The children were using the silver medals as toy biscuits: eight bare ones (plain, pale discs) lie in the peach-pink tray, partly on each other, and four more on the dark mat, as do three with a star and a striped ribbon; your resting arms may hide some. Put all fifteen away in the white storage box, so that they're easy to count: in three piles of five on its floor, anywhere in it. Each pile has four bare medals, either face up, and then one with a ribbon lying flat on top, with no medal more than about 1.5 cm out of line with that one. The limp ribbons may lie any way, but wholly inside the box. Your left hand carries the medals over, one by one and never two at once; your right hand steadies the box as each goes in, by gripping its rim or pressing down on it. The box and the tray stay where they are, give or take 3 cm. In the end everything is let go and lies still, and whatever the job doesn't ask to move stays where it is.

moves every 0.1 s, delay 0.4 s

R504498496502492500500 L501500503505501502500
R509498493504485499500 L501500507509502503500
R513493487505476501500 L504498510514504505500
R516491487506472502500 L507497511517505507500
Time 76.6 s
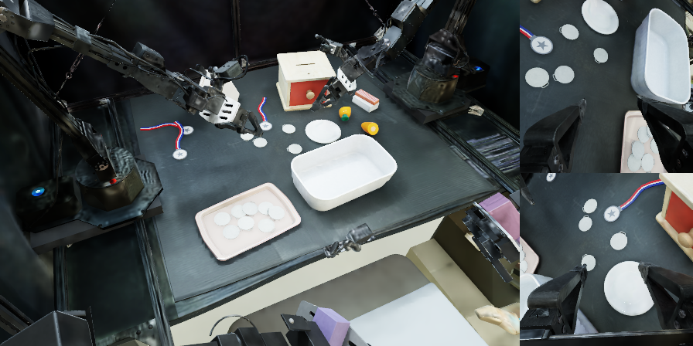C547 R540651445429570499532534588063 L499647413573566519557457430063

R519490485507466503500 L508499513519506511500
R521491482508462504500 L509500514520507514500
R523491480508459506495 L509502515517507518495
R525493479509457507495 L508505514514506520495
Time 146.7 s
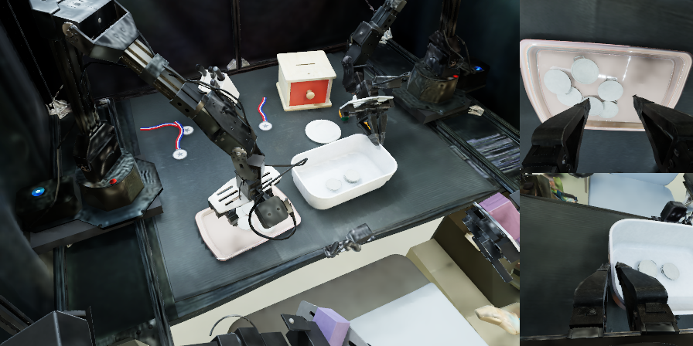C547 R578657413527551419412479458005 L495667365500600500420500440053

L499511499
L500509501
L500509501
L500508501
L500507501
L499507501
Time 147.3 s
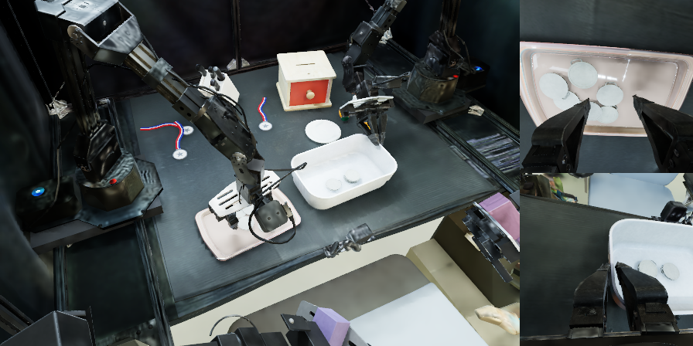C547 R578657413527551419412479458005 L495670365500600500420500440053

L499505501
L500504501
L500503501500500501472
L500501501500500501472
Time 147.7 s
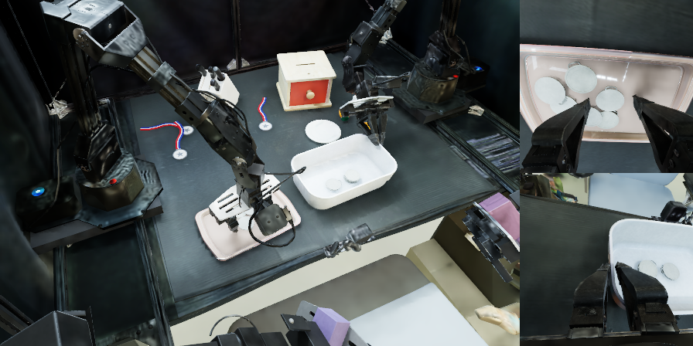C547 R578657413527551419412479458005 L495672365500600500420500440053

L500502502500500501482
L500500502500500500490
L501500502500500500490
L500500502500500500490
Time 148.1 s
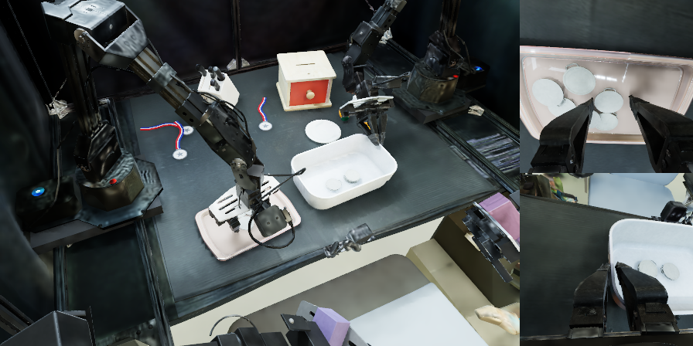C547 R578657413527551419412479458005 L494673365499600500420500440040

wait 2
L500501502
L500501502
hold
L500501502
hold
L500501502
hold
L501489502
L501479502500499500490
L510457507500495500490
L522439509500491498490
L544444520500486497490
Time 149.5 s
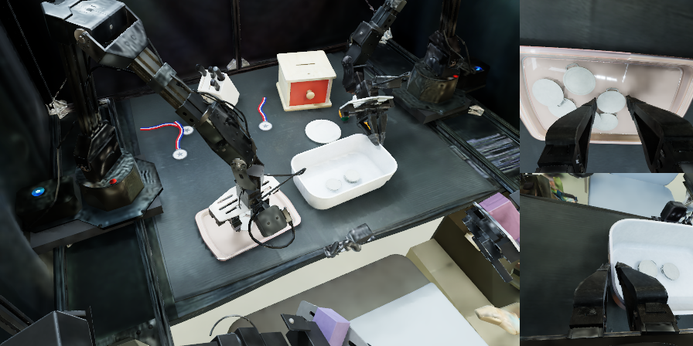C547 R578657413527551419412479458005 L494673365499600500420500440036

L558457529500484497490
L568476537500482498490
L571488540500481499490
L572495540500482499490
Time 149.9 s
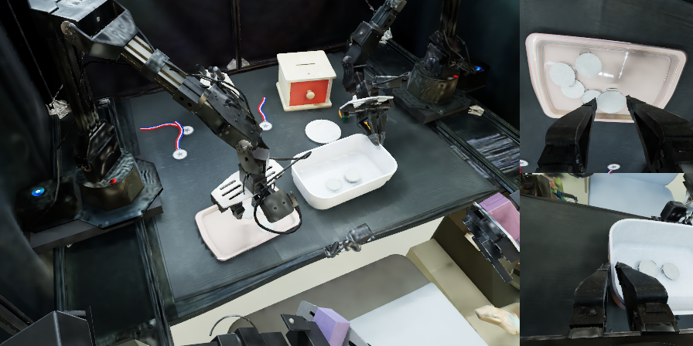C547 R578657413527551419412479458005 L497660366497600501424498436036

L573495540500482498490
L572498540500483498490
L571499539500485498490
L551518530500489498490
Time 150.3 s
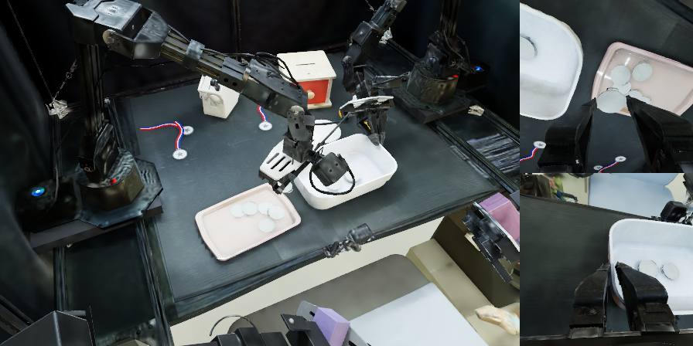C547 R578657413527551419412479458005 L519653378497600501439499421036

L531536519500493498490
L515535510500496497490
L510525505500498497490
L506509504500499497490
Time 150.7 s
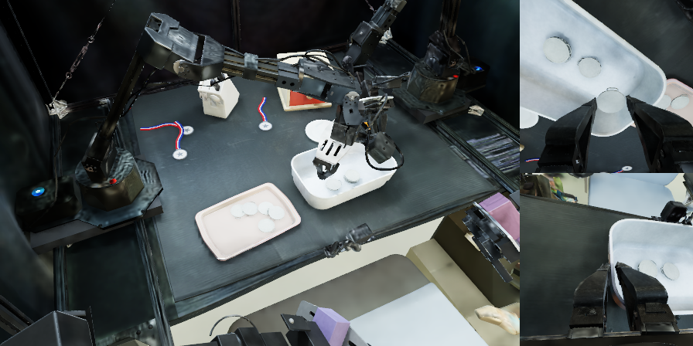C547 R578657413527551419412479458005 L540655389497600501453499412036

L504501504
L503495503
L503493503
L503492503
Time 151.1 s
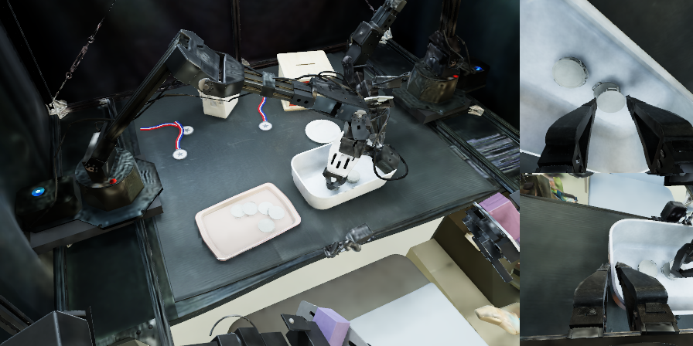C547 R578657413527551419412479458005 L547669393497600500459499409036

L502493503
L502493503
L503493503
L502494503
L502494501
L502494500
L501495500
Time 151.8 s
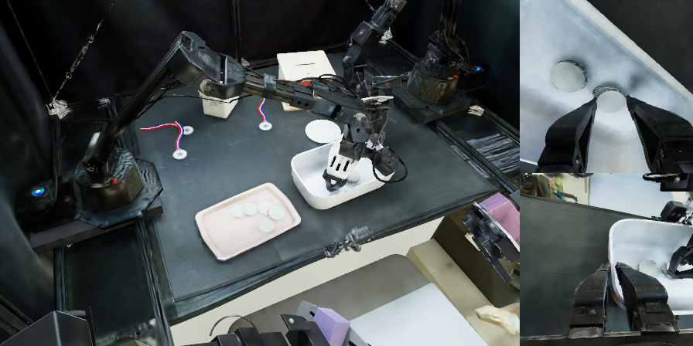C547 R578657413527551419412479458005 L547671393498600500459499409036

L501496500
L501497500
hold
hold
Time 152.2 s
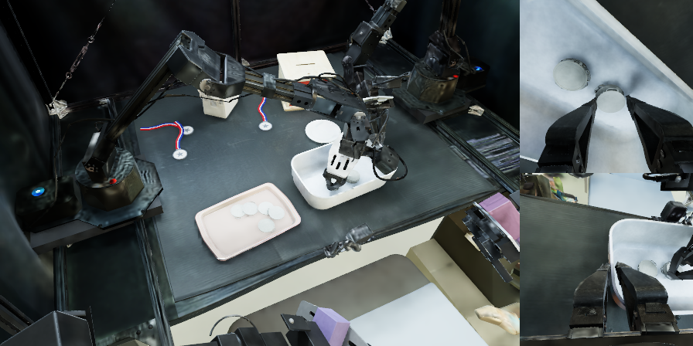C547 R578657413527551419412479458005 L547670393498600500459499409036

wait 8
L500504500
L500507500
L500506500500500500514
L499506500500500501512
L498506500500500501508
L498505500
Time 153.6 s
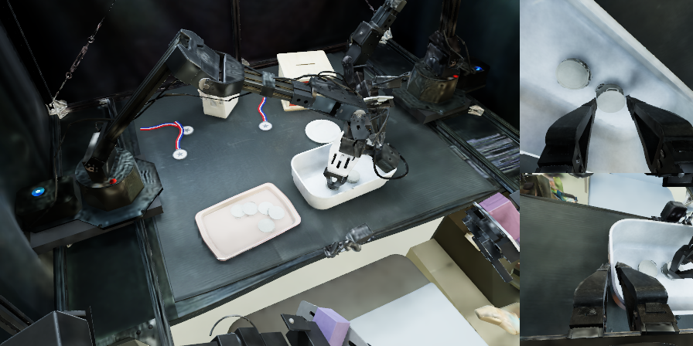C547 R578657413527551419412480458005 L548669393499600500459500409036

L498506500
L498505500
L499493500
L498483499500499501500
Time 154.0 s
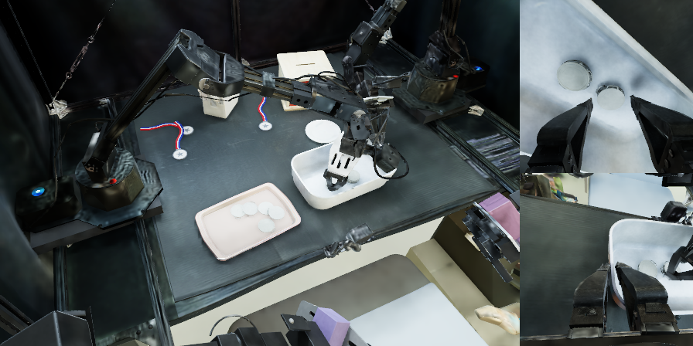C547 R578657413527551419412480458005 L548669393500600500459500409046

L491459497500494501500
L487438495500489499500
L466443487500486498500
L445461478500484498500
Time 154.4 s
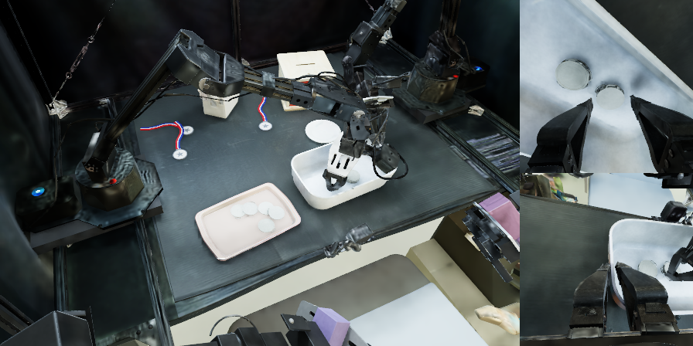C547 R578657413527551419412480458005 L547669393498600500459500409046

L432482471500483499500
L428494469500483499500
L426505469500484500500
L426510471500484500500
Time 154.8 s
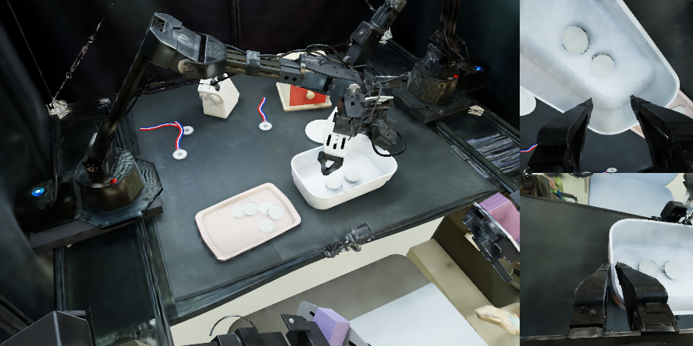C547 R578657413527551419412480458005 L542655393498600500471500404046

L435527475500488501500
L444541479500491501500
L466546487500496502500
L483542493
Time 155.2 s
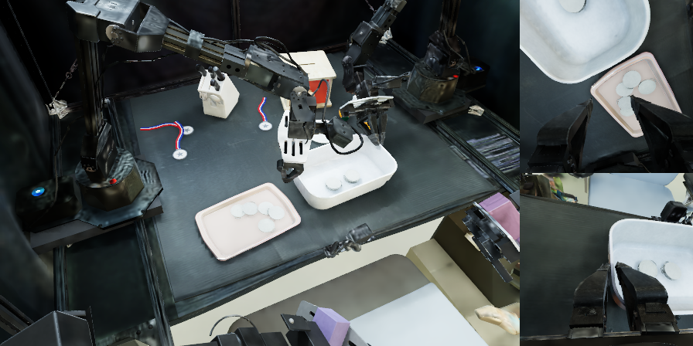C547 R578657413527551419412480458005 L514650382500600500497500400046

L493528497
L495518498
L495512498
L495510499
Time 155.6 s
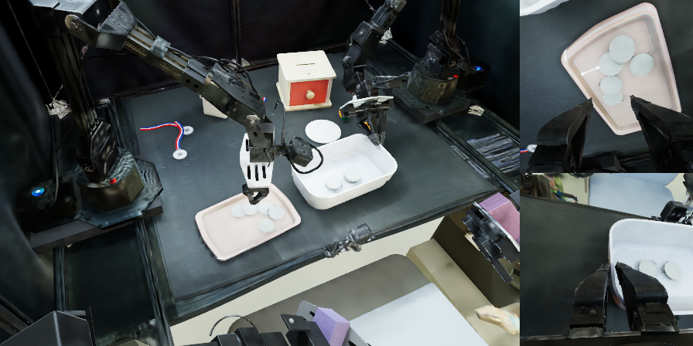C547 R578657413527551419412480458005 L499659376501600500508500400046

L495510499501500503500
L495509498
L497506498
L498504499
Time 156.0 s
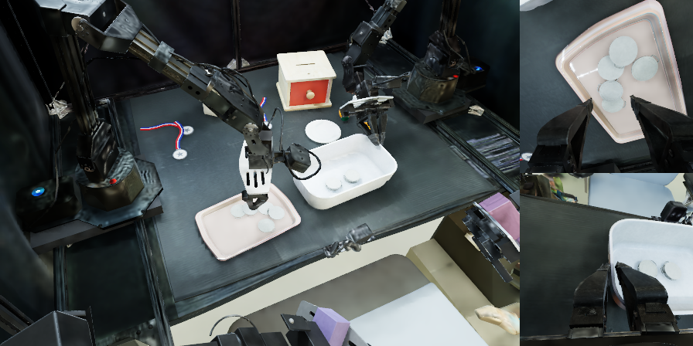C547 R578657413527551419412480458005 L498664375502600499508499400046

L498503499
hold
hold
hold
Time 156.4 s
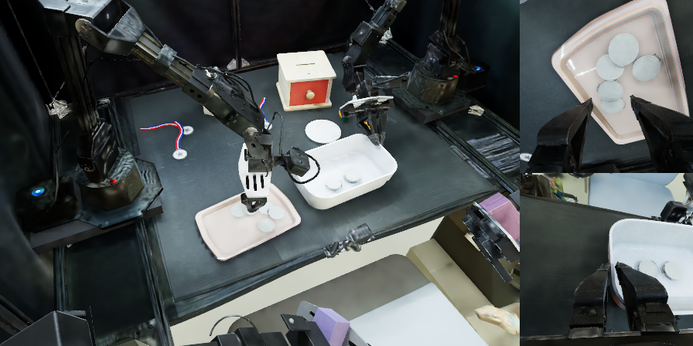C547 R578657413527551419412480458005 L497666375500600500508500400046

hold
L500505501
L499510501
L499511500
L499510500
L500509500
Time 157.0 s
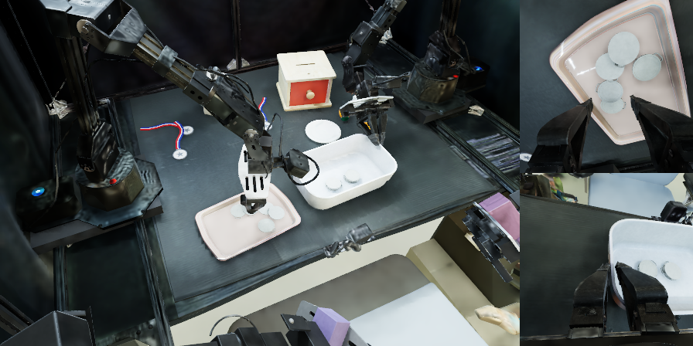C547 R578657413527551419412480458005 L497667375499600500508500400046

L499507500
L500506500
L500506500
L501505500
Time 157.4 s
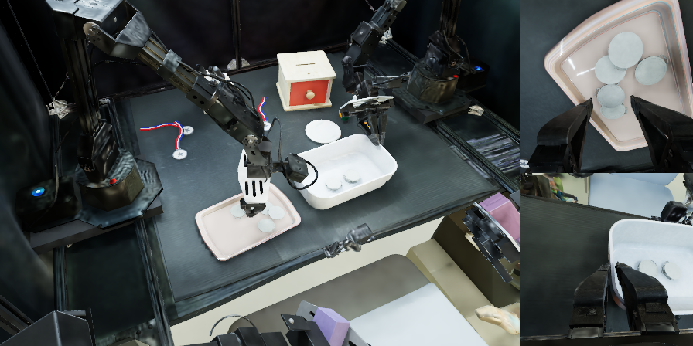C547 R578657413527551419412480458005 L497670375499600500508500400046

L500504500
L500502500500500500478
L500500500500500500478
L499501502500500500487
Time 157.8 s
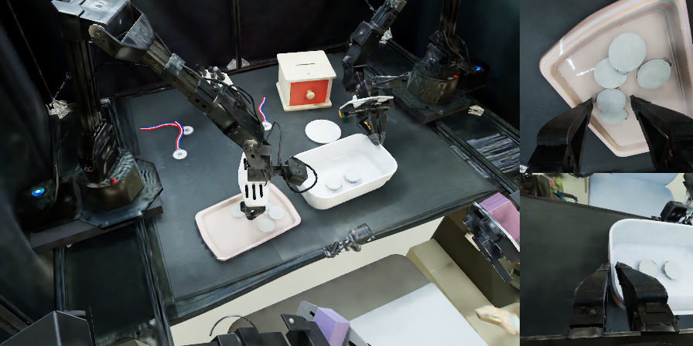C547 R578657413527551419412480458005 L497673375499600500508500400046

L499500504500499500490
L499500504500499500490
L499501504500499501490
L500501504
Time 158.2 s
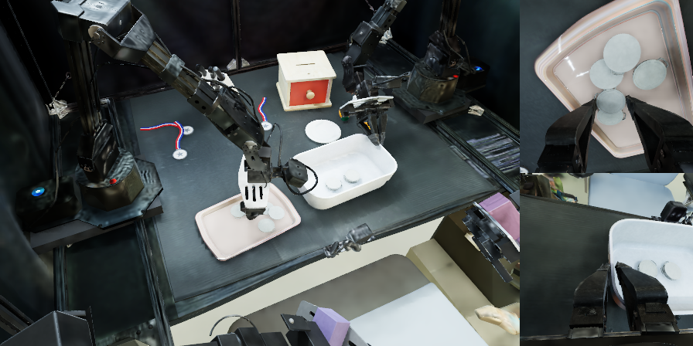C547 R578657413527551419412480458005 L497673374500600500507500400036

L499501504
L499500504
L500500503
L499501503
L500500504
L500501503
L500501503
L500500503
L500501503
L500501503
L500500502
L500501503
L500491502
L500482502
L508462503500502499490
L520442502500504497490
L539442508499505496490
L553448514499505497490
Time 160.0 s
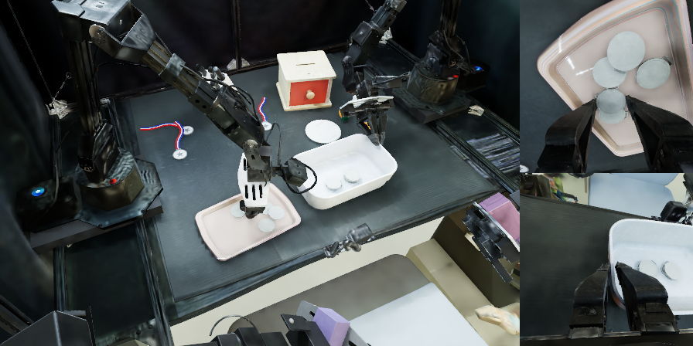C547 R578657413527551419412480458005 L496673375499600500508500400036

L565464518499505497490
L570477520500505498490
L572488521500505498490
L573492521500506498490
